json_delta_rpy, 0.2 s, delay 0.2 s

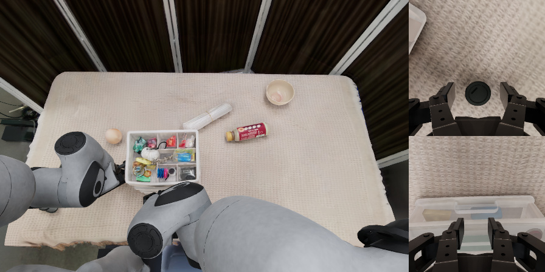R 236 98 89, 38 3 -93, -2 100 3, 30. L 290 301 33, -9 3 -100, -54 84 7, 54. Camera 144 -26 842, 37 1 -93, 1 -100 -1

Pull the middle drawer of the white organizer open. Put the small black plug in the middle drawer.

{"right": {"position": {"x": 0.0, "y": -0.3, "z": 0.2}, "grip": 0.36}, "left": {"position": {"x": -0.4, "y": 0.2, "z": -0.3}}}
